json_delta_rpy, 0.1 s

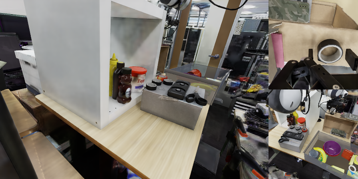R 720 -257 260, 29 3 -96, -7 100 1, 62. Camera 310 588 313, 46 -79 -40, -84 -54 10

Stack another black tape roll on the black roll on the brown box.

{"arm": {"position": {"x": -21.8, "y": 4.0, "z": -2.9}, "grip": 0.71}}
